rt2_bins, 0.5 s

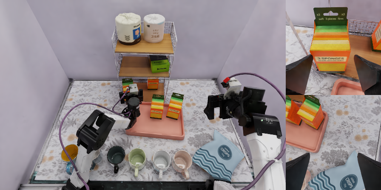R 293 -313 294, 79 17 -58, 20 -98 -1, 90. L 532 95 121, 98 21 -1, 21 -98 -1, 83. Camera -97 12 862, 64 0 -77, 0 -100 0

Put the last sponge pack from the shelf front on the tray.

0 128 128 128 128 128 128 0 136 129 128 127 127 130 25
